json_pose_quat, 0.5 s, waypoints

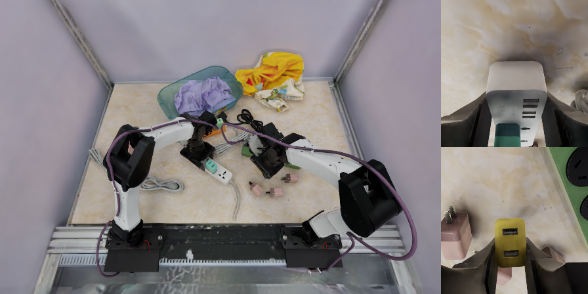R 227 -176 51, 19 18 -97, 68 -73 0, 26. L 289 66 16, 2 2 -100, 79 -61 0, 49. Camera -112 -22 857, 49 3 -87, 0 -100 -3
{"right": {"position": [0.227, -0.176, 0.051], "rotation": [0.048, -0.923, -0.362, -0.123], "gripper": 0.026}, "left": {"position": [0.289, 0.066, 0.016], "rotation": [0.005, -0.898, -0.439, -0.013], "gripper": 0.049}}

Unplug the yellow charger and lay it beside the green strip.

{"right": {"position": [0.215, -0.185, 0.065], "rotation": [0.043, -0.926, -0.362, -0.095], "gripper": 0.047}, "left": {"rotation": [0.005, -0.898, -0.439, -0.014], "gripper": 0.007}}
